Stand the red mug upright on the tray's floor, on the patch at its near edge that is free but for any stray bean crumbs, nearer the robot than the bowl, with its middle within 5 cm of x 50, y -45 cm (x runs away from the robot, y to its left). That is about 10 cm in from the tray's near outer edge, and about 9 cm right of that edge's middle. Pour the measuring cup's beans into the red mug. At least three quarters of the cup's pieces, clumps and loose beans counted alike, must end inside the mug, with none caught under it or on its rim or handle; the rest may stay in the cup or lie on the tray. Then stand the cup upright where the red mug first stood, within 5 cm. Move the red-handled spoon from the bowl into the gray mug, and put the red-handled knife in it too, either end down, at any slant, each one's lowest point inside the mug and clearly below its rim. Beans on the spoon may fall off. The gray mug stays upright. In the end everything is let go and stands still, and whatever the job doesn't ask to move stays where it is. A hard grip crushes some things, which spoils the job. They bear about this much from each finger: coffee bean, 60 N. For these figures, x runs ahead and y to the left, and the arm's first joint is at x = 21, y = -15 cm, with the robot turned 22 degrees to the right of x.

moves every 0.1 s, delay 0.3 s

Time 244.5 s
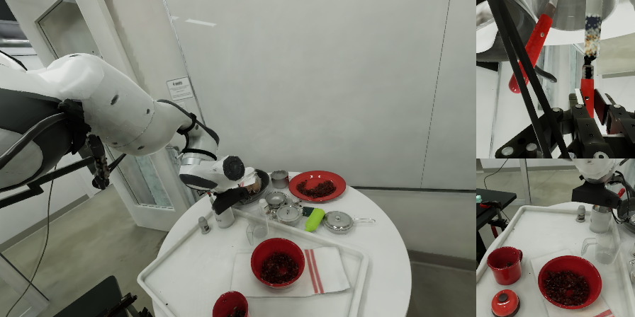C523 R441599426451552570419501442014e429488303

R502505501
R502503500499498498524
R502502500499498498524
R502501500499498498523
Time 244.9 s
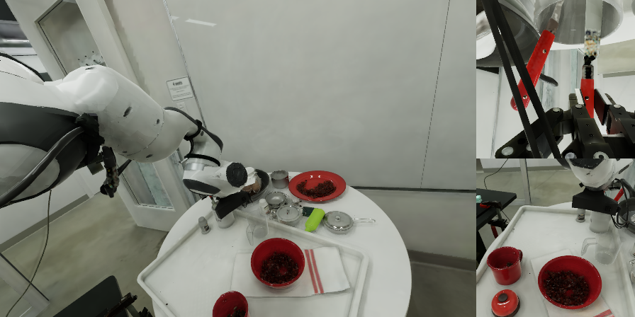C523 R441602426451552570418501442014e431491303

R502501499499498498515
R501501499499499499507
hold
R500501499
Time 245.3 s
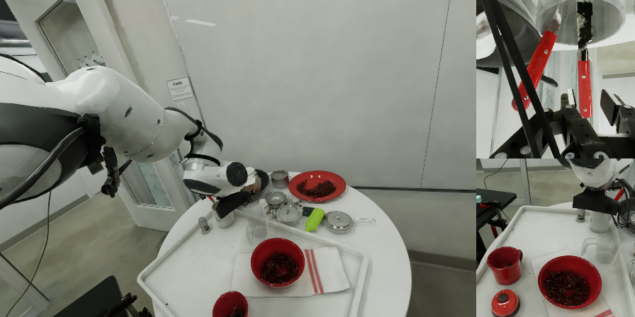C523 R442602426451552570419502442034e431491304

R500501499
R503496495
R506491492
R513478481
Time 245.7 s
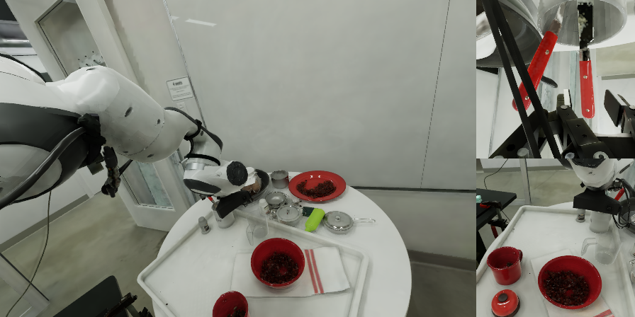C523 R442602426451553569419503441038e431491304

R519465471
R522454462
R521448456
R513455459
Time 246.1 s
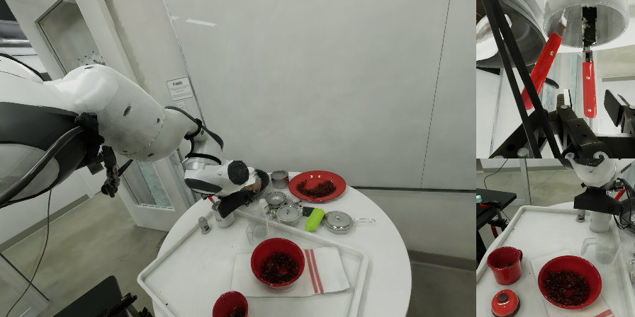C523 R444601425452553570419504441038e430490303

R504464466498498502500
R494478476498498502500
R489487485498498503500
R486493489499498503500
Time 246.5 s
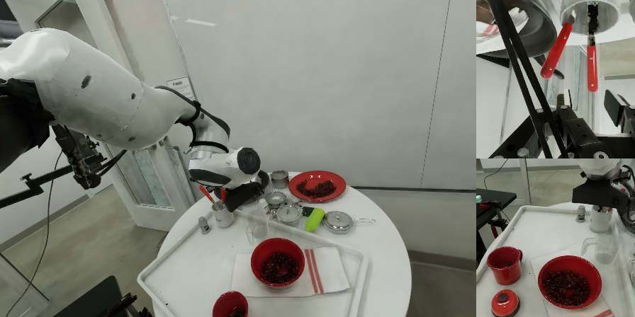C523 R454589416453553571418505442038e427483297

R487495491499498503500
R489494491499499503500
R490493492499499503500
R492493493
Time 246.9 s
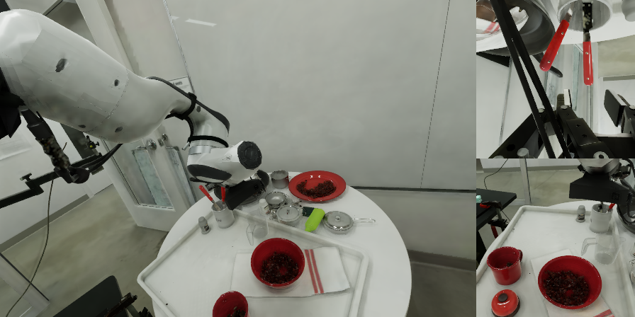C523 R455587413453554570419505442038e424480295

R495494494
R497497496
R499499499
R499500500
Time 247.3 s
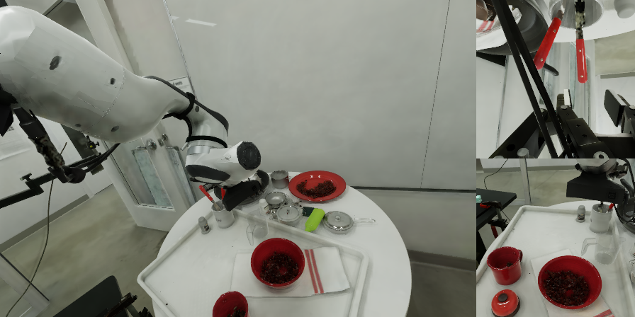C523 R453586412451553569419503441038e424479294

hold
hold
R501500502
R502500502
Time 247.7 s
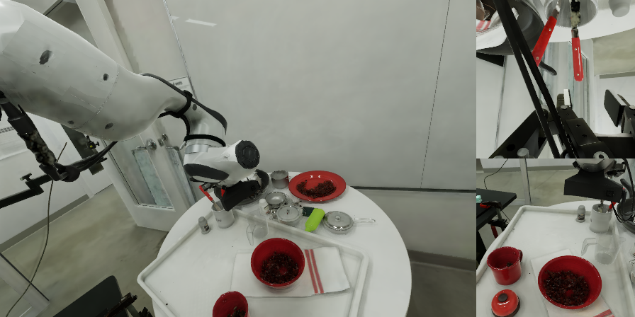C523 R452585411451553569419502441038e423478294

R502500502
R502500502
R502500502
R502500502
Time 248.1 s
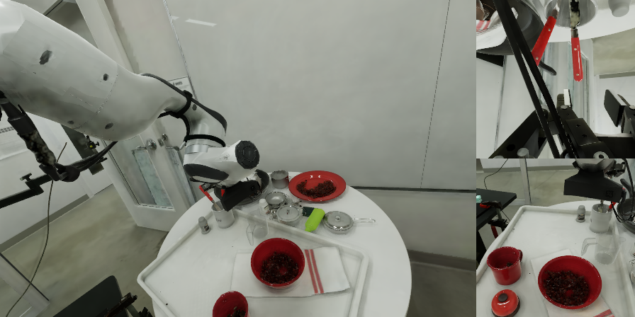C523 R452585411451553569419502441038e423478294

R502500502
R502500502
R502500502
R501500502
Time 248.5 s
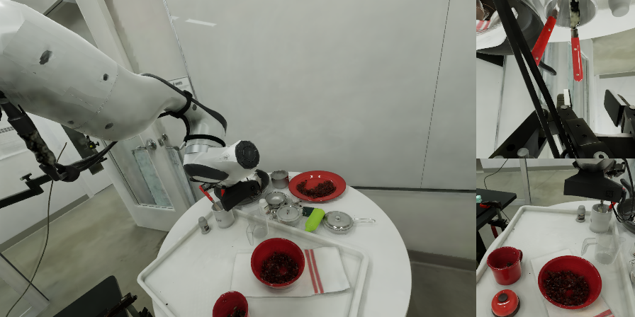C523 R452585411451553569419502441038e423478294

hold
hold
hold
hold
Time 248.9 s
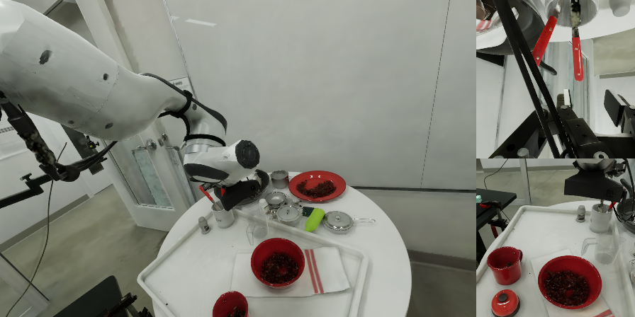C523 R452585411451553569419502441038e423478294

done
